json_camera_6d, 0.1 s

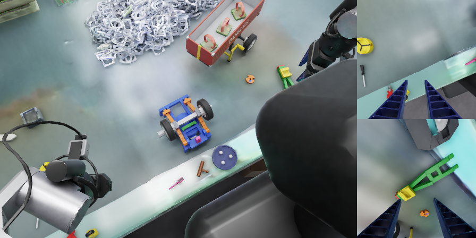R 423 -162 949, -9 34 94, -30 89 -35, 63. L -222 173 732, -2 10 99, 100 -6 2, 34. Camera 918, 0 -35 -94
{"right": {"position": [0.423, -0.162, 0.949], "rotation": [0.948, 0.318, -0.020, -0.304, 0.885, -0.351], "gripper": 0.063}, "left": {"position": [-0.222, 0.173, 0.732], "rotation": [-0.059, -0.993, 0.098, 0.998, -0.057, 0.022], "gripper": 0.034}}

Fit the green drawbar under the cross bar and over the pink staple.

{"right": {"position": [0.421, -0.162, 0.948], "rotation": [0.735, 0.658, -0.165, -0.671, 0.671, -0.314], "gripper": 0.063}, "left": {"position": [-0.222, 0.173, 0.732], "rotation": [-0.060, -0.993, 0.098, 0.998, -0.058, 0.022], "gripper": 0.034}}
